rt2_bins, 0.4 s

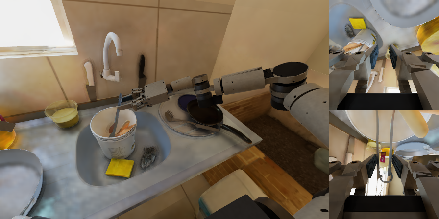R 598 -56 163, 25 90 -36, -97 23 -11, 34. L 512 237 220, 45 -29 -85, 47 88 -5, 23. Base. Head -24 39. Camera 159 -20 484, 69 -35 -63, -39 -92 8

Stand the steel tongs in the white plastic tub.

0 129 130 117 127 128 128 255 128 128 128 128 128 128 176 128 128 128 128 128
